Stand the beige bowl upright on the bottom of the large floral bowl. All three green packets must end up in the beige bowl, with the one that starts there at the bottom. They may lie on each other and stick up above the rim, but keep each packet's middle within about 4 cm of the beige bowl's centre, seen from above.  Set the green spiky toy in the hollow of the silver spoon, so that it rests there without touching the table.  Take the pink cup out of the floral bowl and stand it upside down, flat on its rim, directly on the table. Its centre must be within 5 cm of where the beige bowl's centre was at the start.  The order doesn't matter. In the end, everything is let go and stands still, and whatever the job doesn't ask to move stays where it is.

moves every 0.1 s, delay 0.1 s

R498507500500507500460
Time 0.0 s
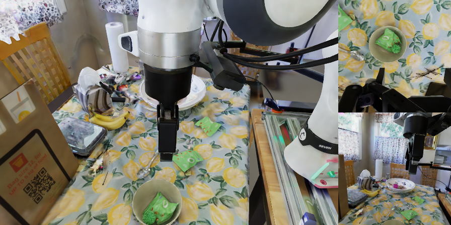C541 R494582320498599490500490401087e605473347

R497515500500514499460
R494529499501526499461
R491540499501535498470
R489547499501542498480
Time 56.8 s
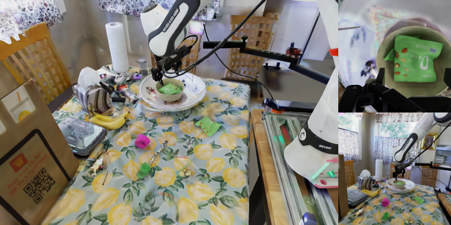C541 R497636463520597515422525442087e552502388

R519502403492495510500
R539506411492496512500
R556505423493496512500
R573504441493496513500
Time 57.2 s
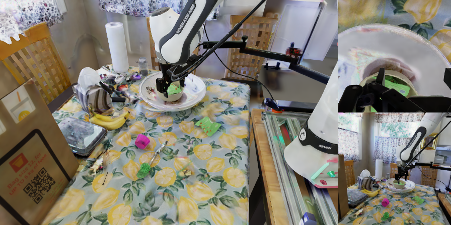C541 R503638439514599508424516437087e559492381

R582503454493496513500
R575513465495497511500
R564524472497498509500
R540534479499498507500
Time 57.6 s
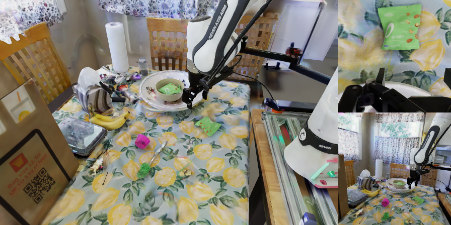C541 R530644424504600500425503434087e570485380

R520541485500499505500
R504537493501500504500
R497533499501500503500
R494524505
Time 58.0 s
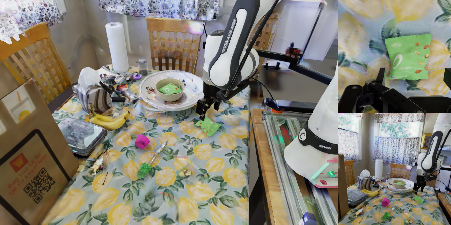C541 R537652418502600499426501433087e570486383

R493515508
R492509511
R491505512
R491504512
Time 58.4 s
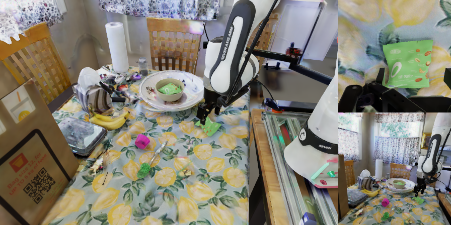C541 R538656417502600499426500432087e567489386

R491505511
R493505509
R496505506
R498504503
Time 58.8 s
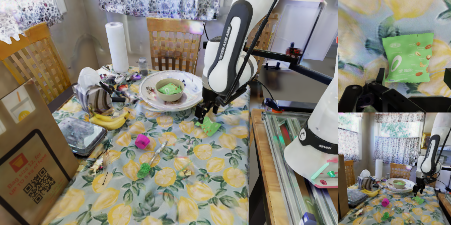C541 R536656419500600500426500433087e567490387

R499502501
hold
hold
R500498499
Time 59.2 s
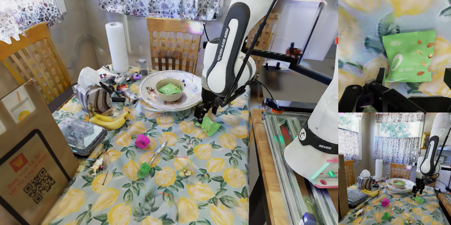C541 R536657420499600500426499433087e566491388

R501498500
R501498500
R501498500
R501498500
R501498500
R501498500
R501506501
R502515502
R502520503
R502524503
R501520503
R500515503
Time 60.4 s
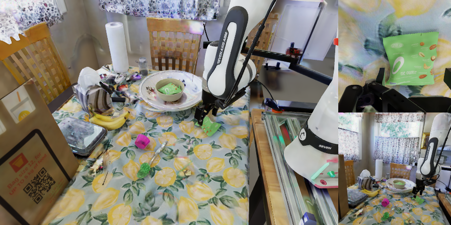C541 R536661420499600500426499433087e564494390

R499513503
R499512503
R499513502
R499514502
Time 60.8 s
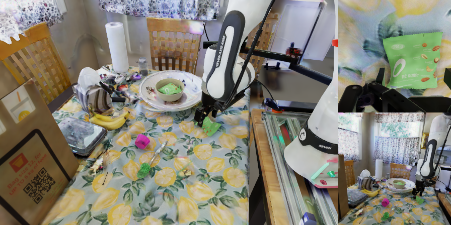C541 R536663420499600500426499433087e563496392

R500516502
R500517502
R500517502
R500517502
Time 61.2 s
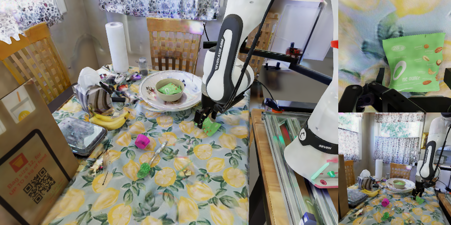C541 R536665420499600500426499433087e561498394

R499514502
R499511502
R499508502
R500507501
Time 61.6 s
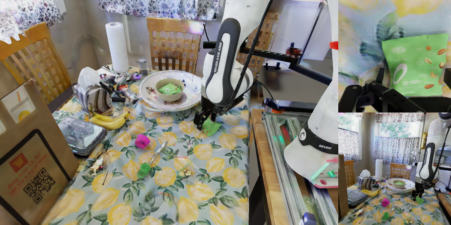C541 R536668420499600500426499433087e560500395

R500506501500499500460
R500506501500499499460
R500504501500499499460
R500503501500500500460
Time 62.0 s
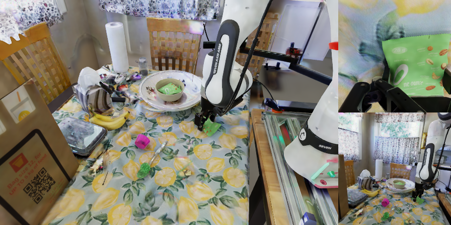C541 R536668421499600500426499433072e560501396

R500503498500499500460
R500502498500499499460
R500502498500499499460
R500502498
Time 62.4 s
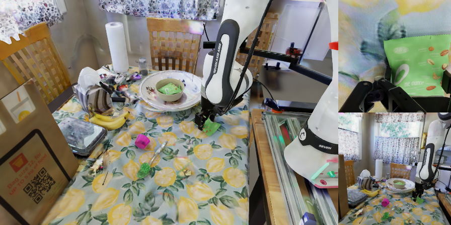C541 R536668421499600500426500433069e560500395

R500502498
R500502498
R500502498
R500502498
R500502498
R500502498
R500502498
R501492496
R503481494
R505464491
R508448489
R511434487
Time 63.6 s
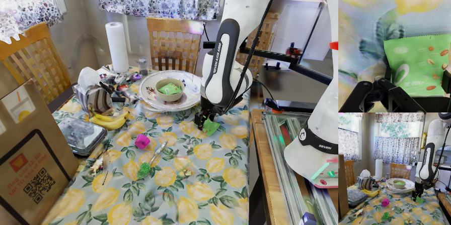C541 R535666420499600500427500432069e561498393

R512426486
R505420489
R498417492
R472432499501503499490
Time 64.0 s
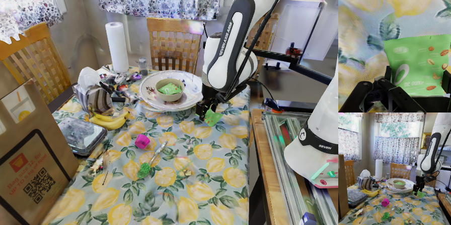C541 R535650420500600500427500431069e569487383

R450450504502504498490
R432470510502505497490
R423486516502505496490
R425496532502506494490
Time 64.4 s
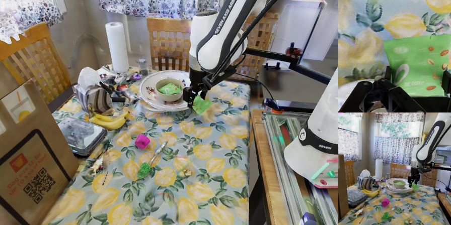C541 R516635421500600502426501433069e573482374

R429502546503506493490
R445505567503507493490
R460506582504507493490
R480505593504507493490
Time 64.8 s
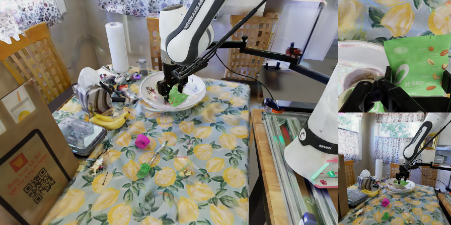C541 R498634431503600504424504435069e564488378

R493504597503506493490
R501504592503505494490
R504505587503504494490
R504513566502502495490
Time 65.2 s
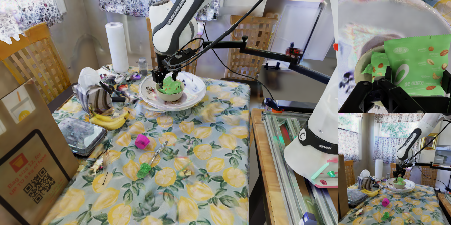C541 R494636461507599508420511441069e556499389

R502521547501501496490
R500526527500500497490
R500526514
R499520508
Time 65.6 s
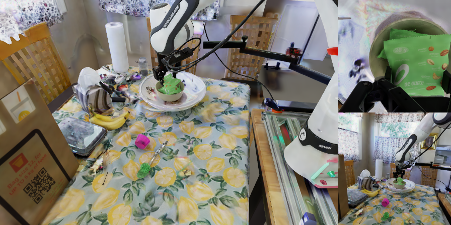C541 R494645471510599508420513441069e552508395

R499515507
R499506507
R499499507
R499495506
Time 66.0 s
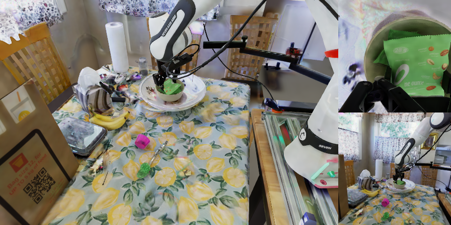C541 R494650471511599507420513441069e550512397

R500494505
R500495505
R500495505
R501495504
R502496503
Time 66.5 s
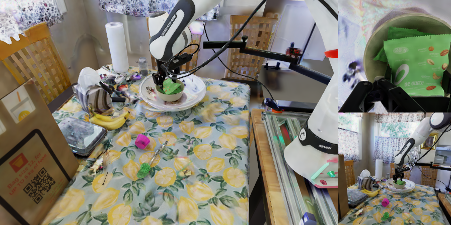C541 R494649472511599508420513441069e550512397

R502497501
R501498499
R500498498
R500498498
